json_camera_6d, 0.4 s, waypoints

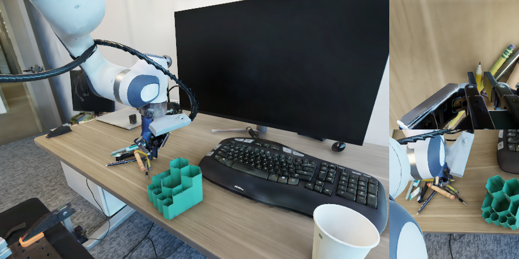R -151 93 745, -10 87 47, -69 28 -67, 18. Camera 388, -4 -92 -38
{"arm": {"position": [-0.151, 0.093, 0.745], "rotation": [0.715, 0.396, -0.576, -0.691, 0.280, -0.666], "gripper": 0.018}}

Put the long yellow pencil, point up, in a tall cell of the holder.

{"arm": {"position": [-0.149, 0.094, 0.748], "rotation": [0.716, 0.397, -0.574, -0.692, 0.298, -0.657], "gripper": 0.017}}
